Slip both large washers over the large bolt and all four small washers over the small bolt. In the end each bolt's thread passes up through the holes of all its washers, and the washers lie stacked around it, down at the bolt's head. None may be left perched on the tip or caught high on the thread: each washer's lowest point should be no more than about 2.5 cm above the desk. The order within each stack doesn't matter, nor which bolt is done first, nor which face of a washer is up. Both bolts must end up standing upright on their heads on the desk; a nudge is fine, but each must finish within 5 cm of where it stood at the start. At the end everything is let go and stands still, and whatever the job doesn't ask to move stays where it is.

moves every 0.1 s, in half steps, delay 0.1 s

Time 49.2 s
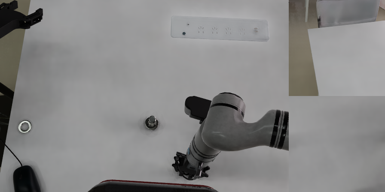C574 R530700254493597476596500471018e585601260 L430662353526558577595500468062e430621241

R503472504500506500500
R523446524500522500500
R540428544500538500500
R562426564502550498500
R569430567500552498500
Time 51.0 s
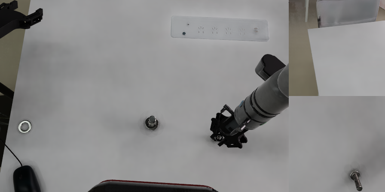C574 R547681274482597483569500427018e602590255 L430662353526558577595500468062e430621241

R512512512
R505510507
R500508500
R500508498
R500508500
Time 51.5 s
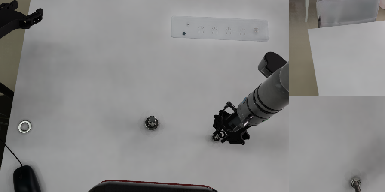C574 R549683276482597483568500427018e602591255 L430662353526558577595500468062e430621241

R500506500
R500506500
R502506500
R502504500
hold
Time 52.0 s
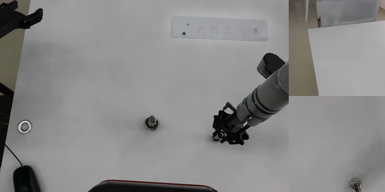C574 R549684276482597483568500427018e601591255 L430662353526558577595500468062e430621241

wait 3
R500504500
R500506500
R500506500
R500506500
R500506500
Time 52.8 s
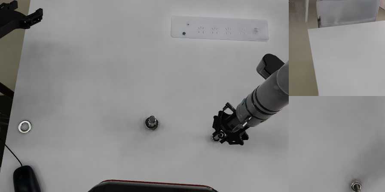C574 R549685276482597484568500427018e601592255 L430662353526558577595500468062e430621241

R500506498
R500508500
R500510500
R498512500
R498514498
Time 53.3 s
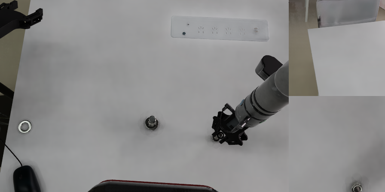C574 R549687276482597484568500427018e601593255 L430662353526558577595500468062e430621241

R500514498
R500514500
R500514500
R498514500
R500514500
